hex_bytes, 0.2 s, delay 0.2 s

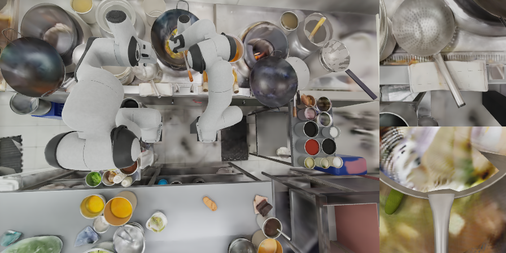R 21 974 727, 0 100 5, 98 -1 22, 31. L -231 699 414, -1 100 -2, 100 1 0, 34. Camera 1053, 8 99 7, 100 -8 0

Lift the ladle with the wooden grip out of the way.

8028078058057EF800FFF8008008008008008008E8
